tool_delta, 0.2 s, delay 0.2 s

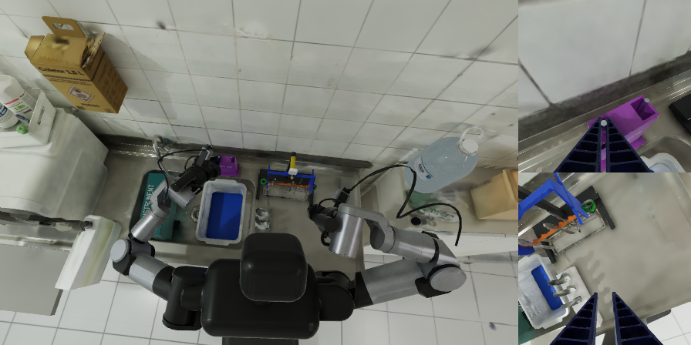R 214 904 188, 0 93 36, 82 20 -53, 19. L -168 1043 483, 45 49 75, 85 0 -52, 7. Camera 1326, 1 93 37, 100 -1 0

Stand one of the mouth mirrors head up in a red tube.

R500500500500500500499 L532499483500500500493
